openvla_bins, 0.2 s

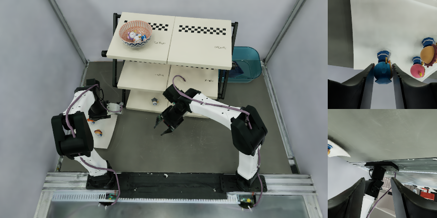R -16 92 906, -44 53 73, 69 71 -10, 42. L -345 39 1005, -2 42 91, 11 90 -41, 29. Camera 958, -3 -49 -87

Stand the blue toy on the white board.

128 128 128 128 128 128 125 129 128 128 129 127 128 0
